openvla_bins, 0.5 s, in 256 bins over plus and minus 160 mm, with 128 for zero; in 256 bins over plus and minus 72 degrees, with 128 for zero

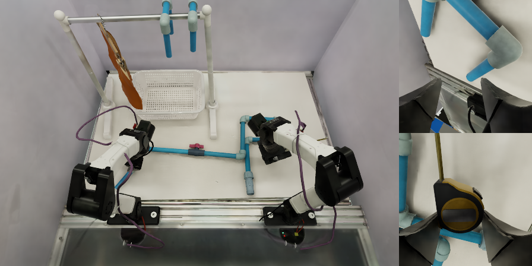R 287 96 968, 43 34 84, 23 86 -46, 54. L -315 135 942, -56 29 77, 82 33 47, 54. Camera 967, 0 -49 -87

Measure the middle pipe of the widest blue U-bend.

126 136 113 127 101 80 90 118 112 136 139 126 94 195
